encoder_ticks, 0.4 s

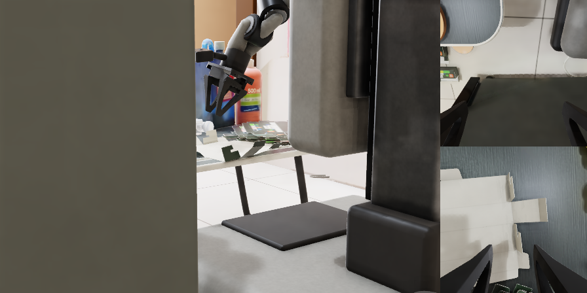R joints -54 42 -68 -84 13 18 -45, 496 -119 82, 12 40 -91, 99 -3 11, 39. L joints -55 74 -75 -141 -8 59 -57, 309 204 153, 3 4 -100, -100 -4 -3, 89. Camera -611 626 247, 81 -56 -18, -57 -82 0
1434,2525,1274,1091,2201,2253,1532,39,1424,2892,1192,449,1960,2721,1404,89

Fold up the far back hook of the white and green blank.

1446,2495,1281,1146,2147,2202,1508,39,1424,2892,1192,449,1960,2721,1404,89
